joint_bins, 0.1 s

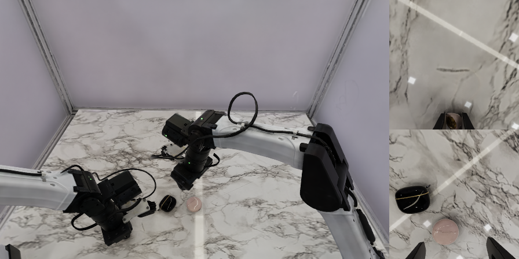R joints 57 128 115 -64 1 3, 274 3 98, 15 16 -98, 80 -60 2, 66. L joints -55 87 41 -34 2 6, 146 182 14, 9 -16 -98, -87 -49 0, 18. Camera -158 -6 673, 75 -1 -66, 0 -100 2

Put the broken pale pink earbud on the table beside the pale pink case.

127 128 129 127 128 128 179 128 128 130 125 129 128 42
